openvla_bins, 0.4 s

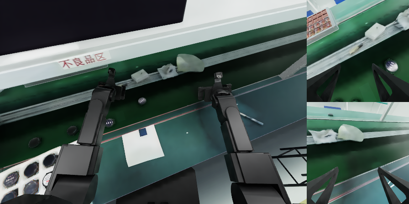R 297 -73 641, 9 -45 89, 99 -9 -14, 99. L -201 -70 645, -3 -26 96, 98 17 8, 79. Base. Camera 647, -1 -50 -86

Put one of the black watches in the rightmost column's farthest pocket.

128 128 128 128 128 128 252 206 137 136 61 144 151 205 128 128 128
